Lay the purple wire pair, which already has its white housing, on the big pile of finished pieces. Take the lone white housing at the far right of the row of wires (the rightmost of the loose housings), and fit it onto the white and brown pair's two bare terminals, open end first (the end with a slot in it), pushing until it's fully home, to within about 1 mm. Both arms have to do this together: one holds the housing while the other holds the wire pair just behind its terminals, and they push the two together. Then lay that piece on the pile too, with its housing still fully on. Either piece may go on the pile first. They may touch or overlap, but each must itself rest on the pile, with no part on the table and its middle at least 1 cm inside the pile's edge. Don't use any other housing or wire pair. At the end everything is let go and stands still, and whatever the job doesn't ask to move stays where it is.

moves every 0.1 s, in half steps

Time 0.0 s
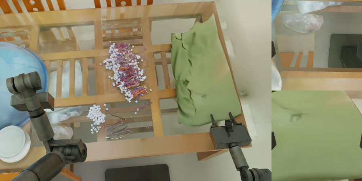C568 R600778333492538592600499509081e623753185 L392774337500600502600500510080e422749284

R487492535500500500495
R474478572502500500495 L498504498
R461460607504500500492 L498504498
R454456623504500498493
R448452622496492480492e431568667
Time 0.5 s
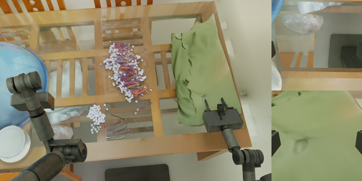C568 R594776350492540591599497510072e614765203 L392774337500600502600500509080e422749284

R443456616485482461494e442554698
R425454590480472450492
R409464561474466444493
R400474524474460446492
R395478504474454448494
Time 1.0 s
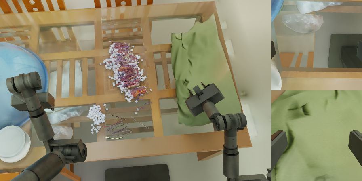C568 R571774365493569572576457548058e601771253 L392774337500600502600500509080e422749284

R396486490472452452492
R395488486472448454493
R395490484469444457492
R395492484469442461494
R393492484468440467500
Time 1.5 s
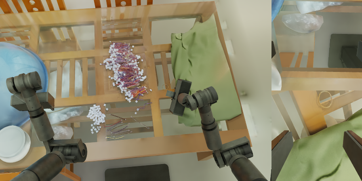C568 R545777357496591542519460589047e589761283 L392774337500600502600500509080e422749284

R393494482468438471500
R397494482470436476500
R395496480468434479500
R393498480467436485500
R393502478467438489500
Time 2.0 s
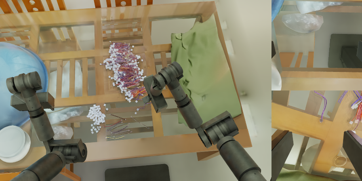C568 R521779350499599511461489591047e573746299 L392774337500600502600500509080e422749284

R399526478478458494500
R411550481490480499500
R447558486494490500500e476492494
R478554494e498504494
R498526504
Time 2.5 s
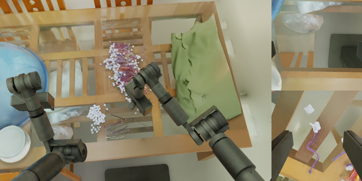C568 R503792346500600498442501581047e563739300 L392774337500600502600500510080e422749284

R498504502
R498496504
R498496504
R498496504
R498494506
R498496504
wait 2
R500516500502502500495
R500534498502504500495
R500534496498502500492
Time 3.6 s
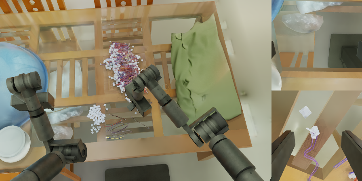C568 R503796346500600500443500582042e563741299 L392774337500600502600500510080e422749284

R502530498498500500492
R502516500500500500492
R502506498500500500492
R500502500500500500492
R500500500500500500492
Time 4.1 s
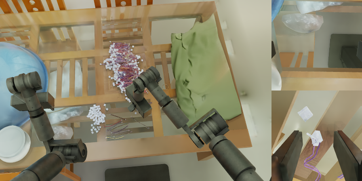C568 R503799346500600499443501582028e563742298 L392774337500600502600500510080e422749284

R500500500500500500492
R500500500500500500492
R500500500500500500492
R500500500500500500492
R500500500500500500492
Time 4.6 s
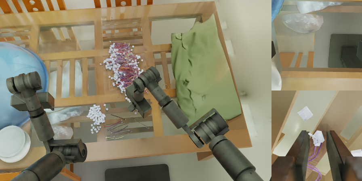C568 R503799346500600499443501582015e563742298 L392774337500600502600500510080e422749284

R500500500500500500493
R500500500500500500495
R500500500500500500495
R500500500500500500495
R500500500500500500495
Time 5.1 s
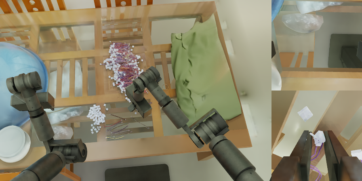C568 R503799346500600499443501582011e563742298 L392774337500600502600500510080e422749284

R500500500500500500506
hold
hold
hold
R500462500 L534500501500502500495
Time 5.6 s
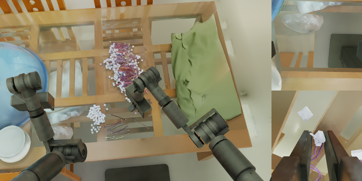C568 R504799346500600499443501582011e564741299 L393774337500600502600500510079e423749284

R500424502 L568500503500502500495
R487416533503474514500 L600502504500508500492
R475422556506446529500 L618502503500514500492e544506479
R478452578509440535500 L626502504498516498492e516512481
R475478592513436537500 L620502501498516500492
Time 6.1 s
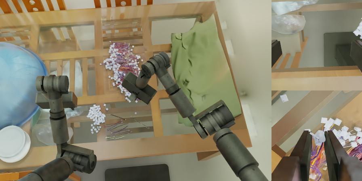C568 R497782357479598499417482552011e568735307 L421774339500600502600500502066e432750280

R478490595519436538500 L616502503500516502492
R476492594523436538500 L622502504500518500492e500502500
R478504595524448532500 L618502503498518500492e495496510
R477512592520458526500 L614502503498516502492
R485528561509480513500 L616500503500516502492
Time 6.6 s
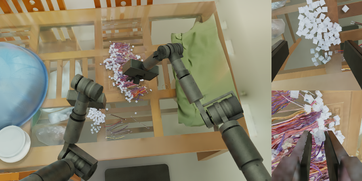C568 R491784381451587500413451501011e572727315 L452775339500600500599500488052e434749282

R489536533 L620500503500516502492e499476532
R493534511 L618500505500516502492e495466542
R496526502 L612498509502516502492
R498514498 L612502509502512502495
R500504498 L616508507500508502500e501436558
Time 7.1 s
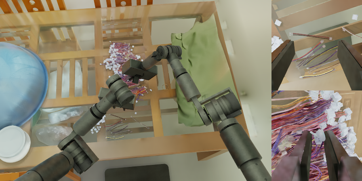C568 R490790384451587499413451501011e569722316 L485776340500600499597500477041e435740291

L594532505e500446548
L569554511
L544556505
L522548502
L510528501
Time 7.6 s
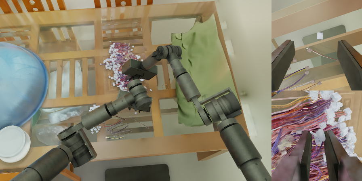C568 R490790384451587499413451501011e569722316 L499789341499600500597501476041e437732298

L502506500
hold
hold
hold
hold
R500500500500500500514 L500508500500466500495
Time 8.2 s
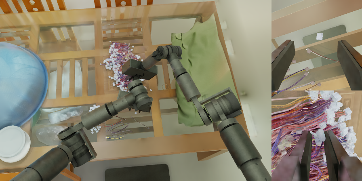C568 R490790384451587499413451501016e569722316 L499789341499600500598501481040e437732298

R500500500500500500511 L500518500500430500495
L500520498500420500492
L500516496500420500492
R516476499 L500516498500420500492
R532452501 L500516498500420500492
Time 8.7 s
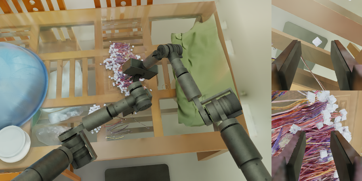C568 R490788383450587499413450501023e570723316 L500793341499600500587501549028e437733296

R560446497 L498516498500420500492
R583448487 L500516498500418500492
R591468485 L500518496500430500493
R588482483 L500518498500440500495
R569490485 L500510498498468500500
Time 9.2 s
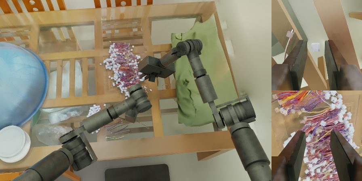C568 R510776379450587499413450500023e586733315 L499797341499600499532501595016e437735295

R553494488
R526498496e530508498
R510500501e518502501
R504504500
hold
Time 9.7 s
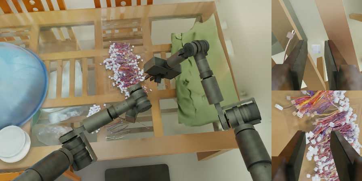C568 R515776378450587499413450501023e592735314 L499798341499600499530501595016e437735295

hold
L498506500500502500500
L498512500
L500510500
L498508500
L498506500
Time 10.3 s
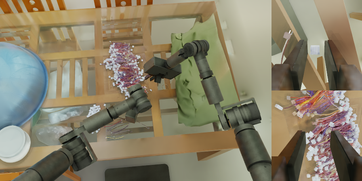C568 R515776378450587499413450501023e592735314 L500799341500600499531501595016e437736295

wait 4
L498498500
L498494502
L496496502
L496498502
L498502502
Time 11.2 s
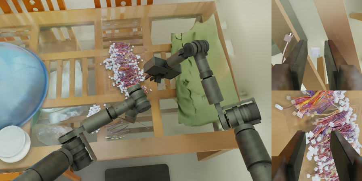C568 R515776378450587499413450501023e592735314 L499799341500600499532501595016e437736295

L498504500
L500504500
L500504500
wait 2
L500498500
L500496500
L500496500500502500495
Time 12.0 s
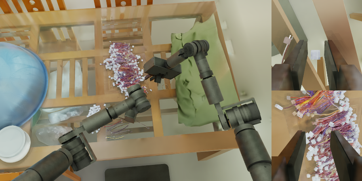C568 R515776378450587499413450501023e592735314 L499800341499600499532501595015e436736295

L500498500500502500495
L500500500500500500494
L500500500500500500495
L500498500500500500495
L500500500500500500495
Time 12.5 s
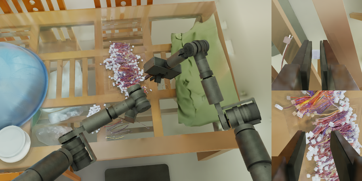C568 R515776378450587499413450501023e592735314 L499800341499600499532501595007e436736295

L500500500500500500495
L500500500500500500506
hold
hold
hold
